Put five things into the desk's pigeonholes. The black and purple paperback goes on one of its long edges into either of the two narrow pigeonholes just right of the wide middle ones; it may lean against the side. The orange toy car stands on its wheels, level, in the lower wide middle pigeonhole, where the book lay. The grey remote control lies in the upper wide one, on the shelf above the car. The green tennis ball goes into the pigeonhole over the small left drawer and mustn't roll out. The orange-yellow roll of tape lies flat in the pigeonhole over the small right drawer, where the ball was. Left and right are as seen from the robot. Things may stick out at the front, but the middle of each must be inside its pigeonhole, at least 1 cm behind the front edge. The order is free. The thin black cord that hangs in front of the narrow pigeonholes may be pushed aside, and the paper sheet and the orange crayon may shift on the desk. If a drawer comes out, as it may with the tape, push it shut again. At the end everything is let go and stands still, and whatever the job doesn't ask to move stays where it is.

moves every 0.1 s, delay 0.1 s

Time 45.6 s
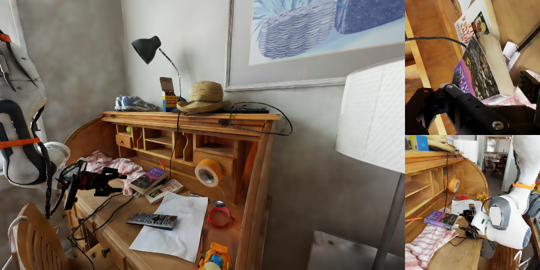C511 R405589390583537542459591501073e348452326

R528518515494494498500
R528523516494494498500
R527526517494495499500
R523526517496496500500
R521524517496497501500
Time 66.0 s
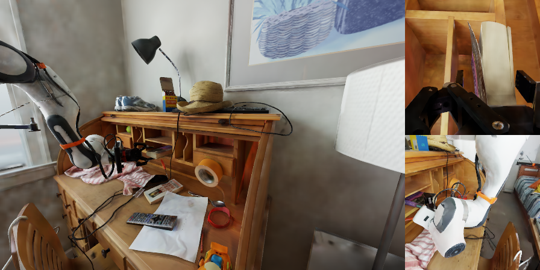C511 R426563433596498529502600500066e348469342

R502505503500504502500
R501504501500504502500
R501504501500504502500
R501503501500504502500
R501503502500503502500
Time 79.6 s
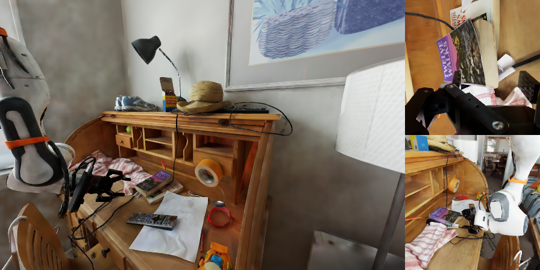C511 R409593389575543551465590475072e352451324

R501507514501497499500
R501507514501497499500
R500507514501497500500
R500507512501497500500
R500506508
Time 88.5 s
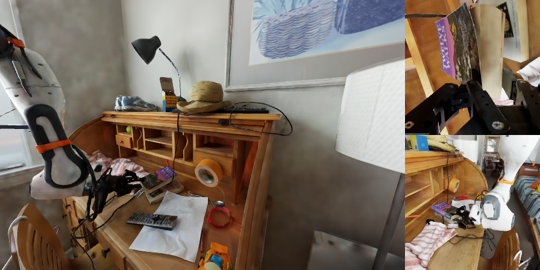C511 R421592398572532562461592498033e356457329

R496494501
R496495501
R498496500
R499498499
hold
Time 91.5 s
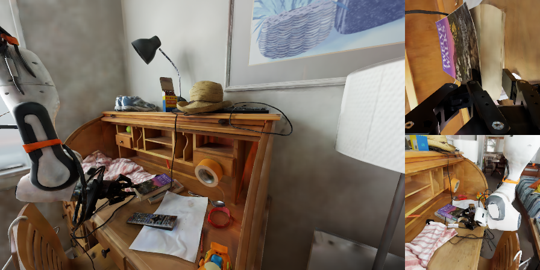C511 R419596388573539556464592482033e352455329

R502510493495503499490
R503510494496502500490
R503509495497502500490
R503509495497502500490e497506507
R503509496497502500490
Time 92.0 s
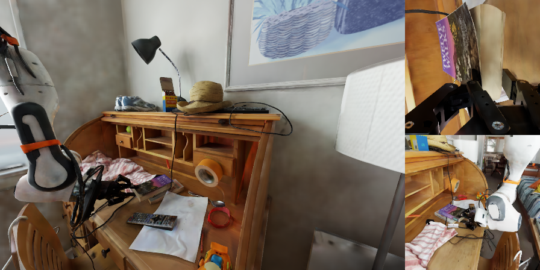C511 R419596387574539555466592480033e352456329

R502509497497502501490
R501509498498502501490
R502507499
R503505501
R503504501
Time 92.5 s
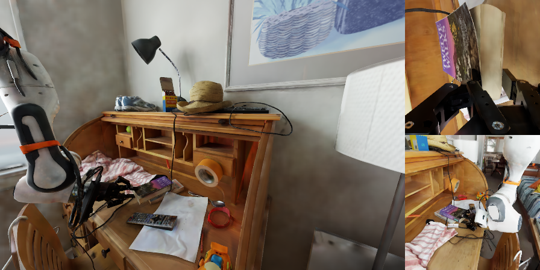C511 R419598386575540553466592479033e351456330

R502503501
R501502500
R500502499
R500502499
R500502499
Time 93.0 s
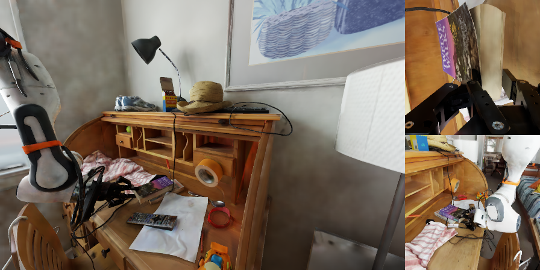C511 R419598387575540553465591479033e351457331

R499502499
R499502499
R499502499
R499502499
R499502499
hold
R499501499500500501525
R499501499500500501525
R499502499500500501525
R501498501501500499517
R501496504502500499508
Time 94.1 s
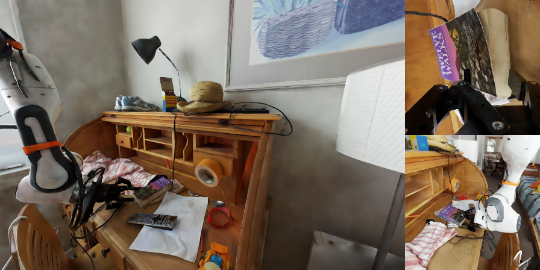C511 R419600386575542552464591478054e351457331

R500496503
R500497503
R499497503
R496496500
R493495498
R495494494500501499500
R497494490
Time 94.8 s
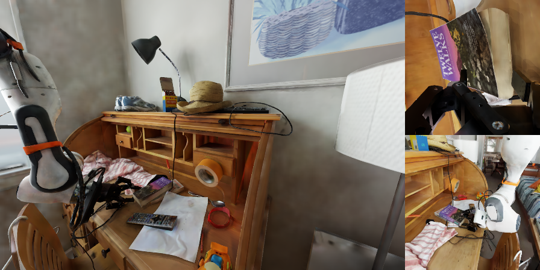C511 R419600386575542552464591479058e351457331

R500494489499502498500
R502494488e494496498
R504494487499502498500
R505495487499502498500
R502496490
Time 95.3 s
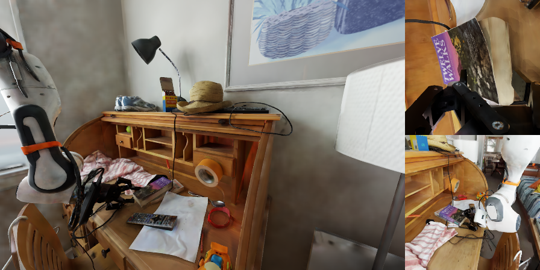C511 R421599384576542549464591479058e351457331

R501497492
R501497493499500499500
R500497494
R499498494
R498498495
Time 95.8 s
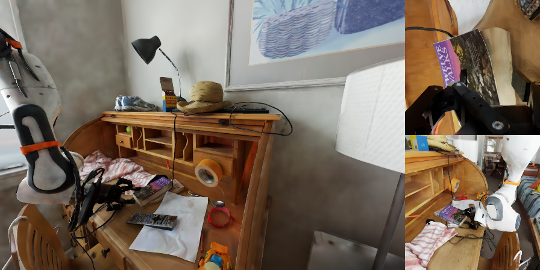C511 R423599382577541548464591479058e351457331

R497498496
R497498496
R497498496
R497498497
R497497499
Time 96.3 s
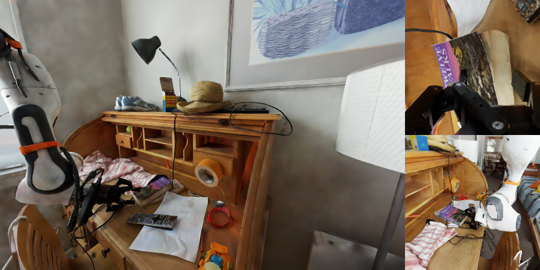C511 R423599381577541548464591479058e351457331

R498497500
R499496500
R500496500
R500496500
R500496501
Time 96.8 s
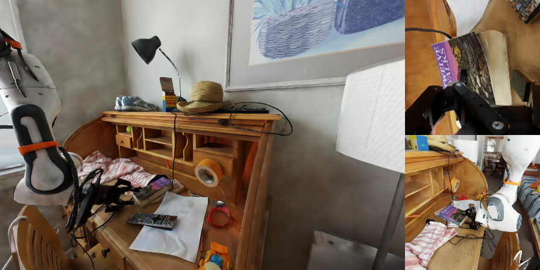C511 R422599381577542548464591478058e351457331

R500497501
R500498501
hold
hold
hold
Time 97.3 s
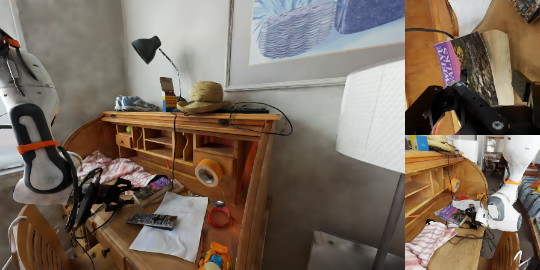C511 R422598381577541548465591479058e350457331

hold
R500501500500499499500
R499502500500497499500
R499505499500495499500
R499507498500493499500
R504507499501494499500
R507508501502496500500
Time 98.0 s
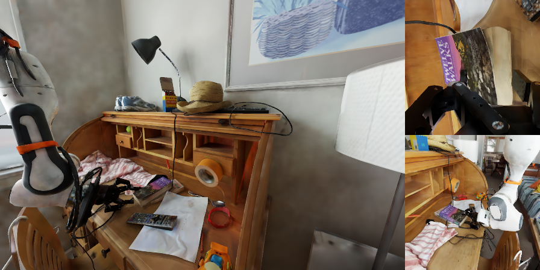C511 R421598381575540553468592476058e351457331

R510508503
R512509505
R510510505e500511512
R512510506e499512513
R512511508
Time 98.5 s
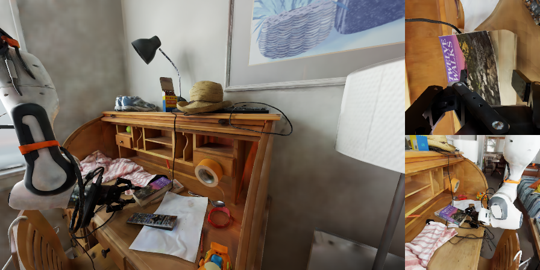C511 R423597382574538555470592476058e351457330

R509512508
R509513509
R510513509
R510513509
R509513509
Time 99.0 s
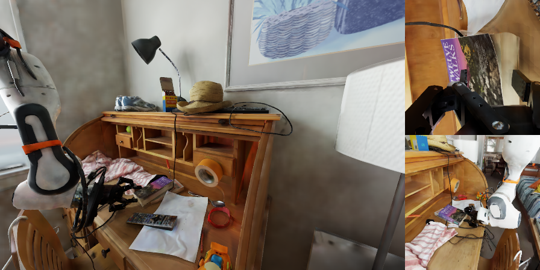C511 R425597383574537556471593476058e351457331

R508513508e498513514
R507513507e497513513
R506513506
R505513506
R505513506
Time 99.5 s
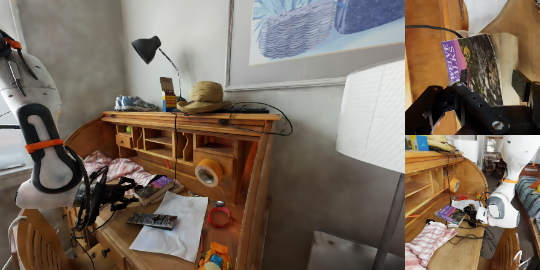C511 R426597383574537556471593477058e350458332

R504512505
R503509504
R502506502
R500502500
hold
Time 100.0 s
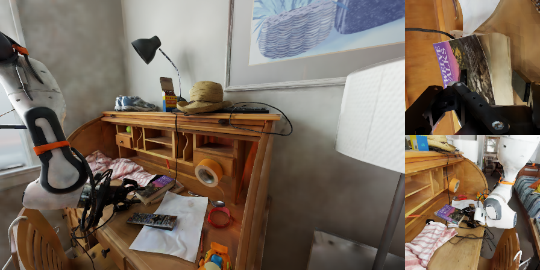C511 R427600385574539555469592477058e350461335

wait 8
R498501498498499501500
R497501498497499503500
R497503498497499504500
R497504498497499504500
R497503497498499503500
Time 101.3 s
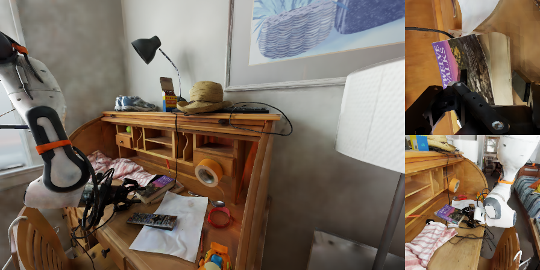C511 R427600385573541556468591475058e350461335

R498503497498500502500
R498503497
R498503497
R501503499
R503503501
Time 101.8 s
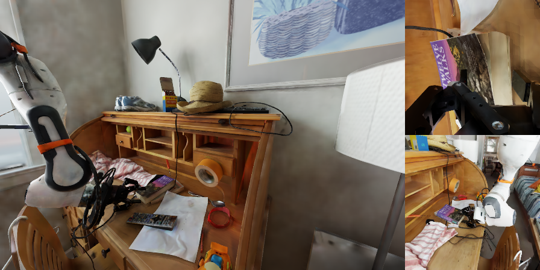C511 R427601386572542556467591474058e350460334

R505503502e499503503
R507502504e499504504
R509502506
R510502507
R509501507
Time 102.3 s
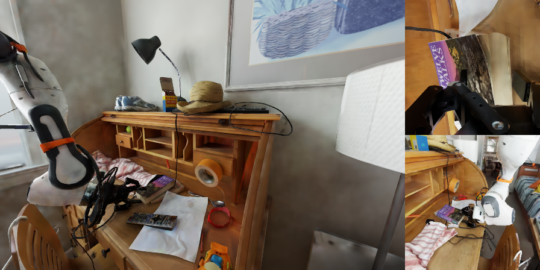C511 R428601386571543555466590473058e350460335

R508501506
R507501505
R506501505
R506501505
R506501505
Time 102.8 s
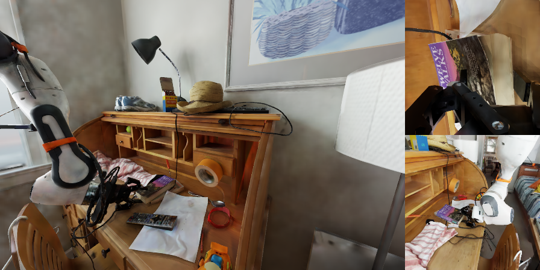C511 R429601386571544555466590473058e350461335

R505501504
R503501503
R502501502
hold
hold
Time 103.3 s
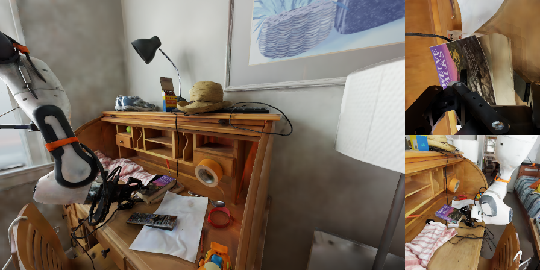C511 R431601387572543555466590473058e350461335

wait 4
R499500500
R499499500501501499500
R498497500
R498495500502502498500
R497493500503503496500
R496490500504504495500
R495488500504505494500
R493487500505506493500
R492486499505506492500e484499503
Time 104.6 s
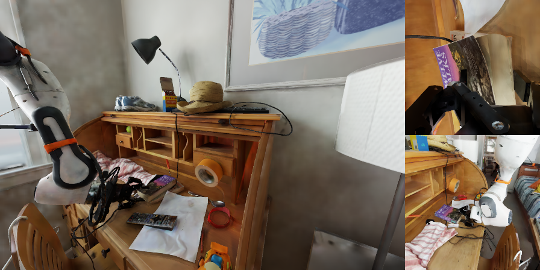C511 R431600388574540554467592477058e349462337

R492485499504506492500e484498503
R492485498503506493500
R493485496502505494500
R495486494502504495500
R497486493501503495460
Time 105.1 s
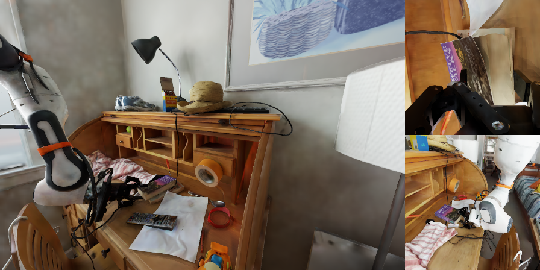C511 R428599390579534552471594483058e345464339

R499487492500503496460
R499487492500502496460
R499486493500502496460
R499486493500502496463
R498487493500502497463
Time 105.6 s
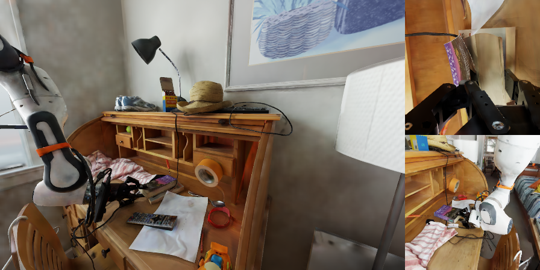C511 R428599390580532551473595483036e345464339

R498489494500502498464
R498490496500501499465
R499491498501501500465
R499493500
R500496500
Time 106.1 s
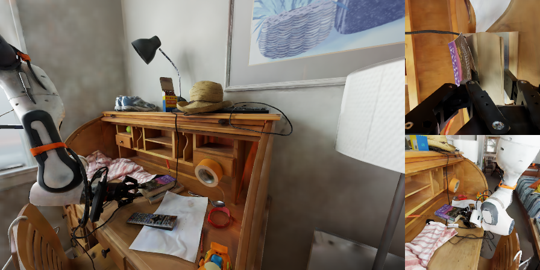C511 R428596388581530550474595483034e344463338

hold
hold
R501502501
R501502501
R501502501
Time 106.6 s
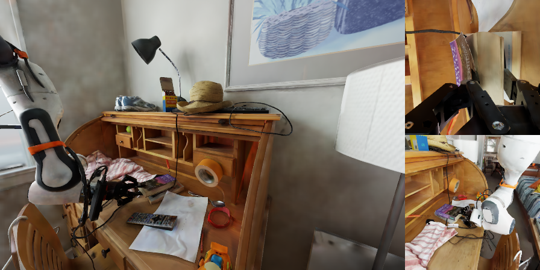C511 R428595388581530550474595484034e344462337

R501502501
R501502501
R501501501
R501501501
R501501501
R501501501
R501501501
R501501501
R501501501
R501501501
hold
R500501500501500501490
R498500499503501502490
R497500499504502504490
R495499497507504506490
R493497496509505508490
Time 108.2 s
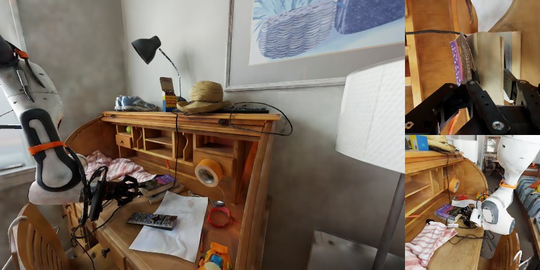C511 R428595388581530550473595486034e344462337

R491496495510506509490
R490494494511506509490
R488493493511507510490
R487493491511507510490
R486492490512507511490
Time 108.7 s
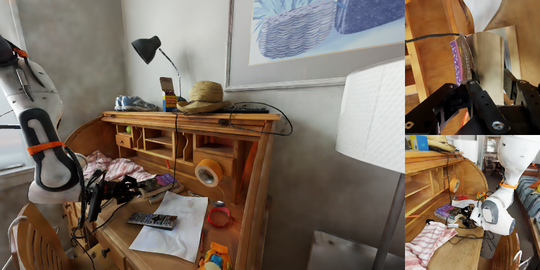C511 R427595388582531549466594498034e345461336

R486492490512507512490
R487492490513507512490
R487492491513508513490
R487492492514508513490
R487492492515508514490
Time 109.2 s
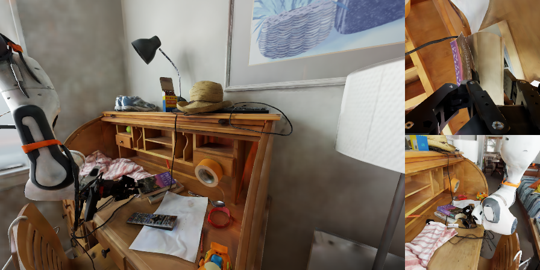C511 R425593387582533547456589514034e346458334

R487493492516509514490
R487493492516509515490
R487493493517509515490
R487493493517509515490
R487494493517508514490
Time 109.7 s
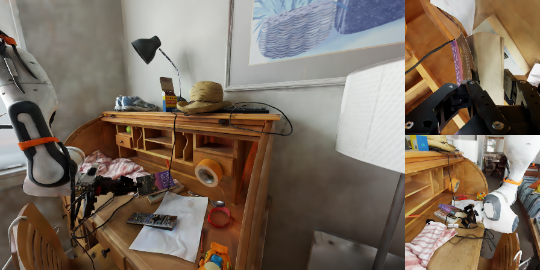C511 R423592387582535546447577535034e347455331

R487495493517508514490
R487495493517508513490
R487496494517507513490
R487496494517507513490
R488496495518507513490
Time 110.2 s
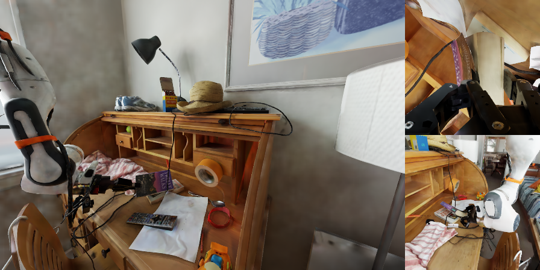C511 R422590387581536546442560555034e348454328

R488496495518506512490
R488497495518506512490
R488497496518505511490
R488497497518505510490
R488497497517504510490e511494489
